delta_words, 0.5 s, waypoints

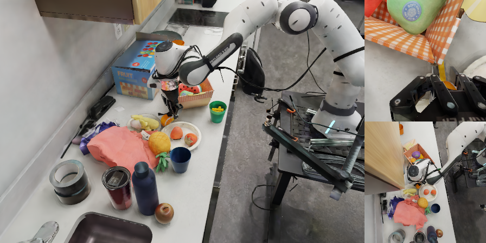R -46 819 922, 7 100 3, 59 -2 -81, 30. Camera 850, -1 68 73, 100 1 0

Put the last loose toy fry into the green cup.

R right 3 down 16 away 3 tipaway 1 tipleft 1 close 1
